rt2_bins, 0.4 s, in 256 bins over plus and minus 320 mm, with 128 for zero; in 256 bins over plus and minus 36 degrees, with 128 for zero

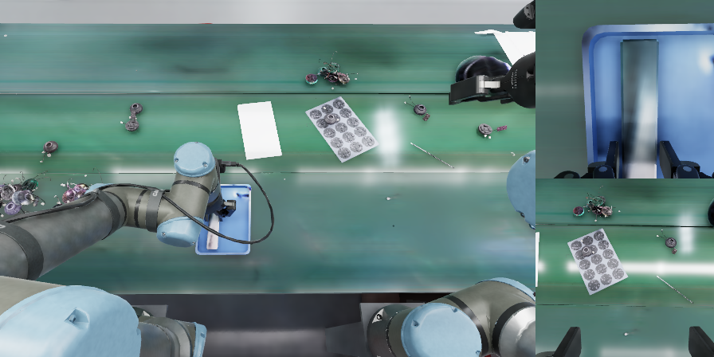R 375 -372 433, 49 1 -87, 2 -100 0, 88. L 308 139 21, 0 0 -100, 0 -100 0, 37. Camera -2 2 872, 45 -1 -89, -1 -100 1

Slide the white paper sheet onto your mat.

0 128 128 128 128 128 128 0 133 126 142 128 128 128 147
